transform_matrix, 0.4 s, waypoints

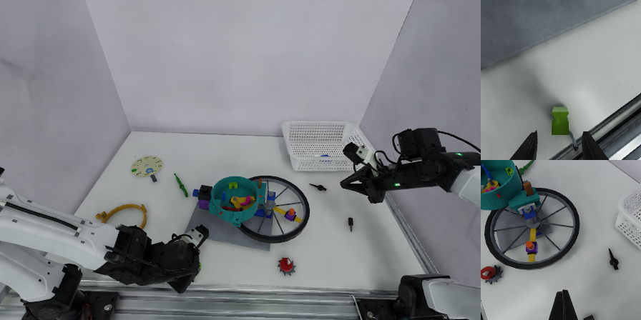R 256 -279 212, 42 62 -67, 83 -56 0, 0. L 95 133 46, 41 -29 -86, -58 -82 0, 34. Camera -174 11 666, 75 0 -66, 2 -100 2
right matrix: 0.376 0.827 0.418 0.256 0.551 -0.562 0.616 -0.279 0.745 -0.001 -0.668 0.212; gripper: 0.000
left matrix: 0.704 -0.578 0.413 0.095 -0.500 -0.816 -0.290 0.133 0.505 -0.003 -0.863 0.046; gripper: 0.034

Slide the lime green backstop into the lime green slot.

right matrix: 0.375 0.827 0.419 0.256 0.551 -0.562 0.617 -0.279 0.745 0.000 -0.667 0.212
left matrix: 0.699 -0.583 0.414 0.103 -0.503 -0.812 -0.295 0.126 0.508 -0.002 -0.861 0.029
